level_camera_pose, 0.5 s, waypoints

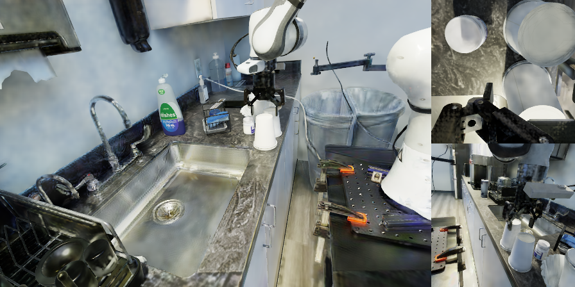R 142 326 769, -2 100 0, 92 1 -40, 88. Camera 431, -7 48 88, 99 14 0
R535581442498600500592501460088

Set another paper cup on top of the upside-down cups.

R533583432500600500591500460087
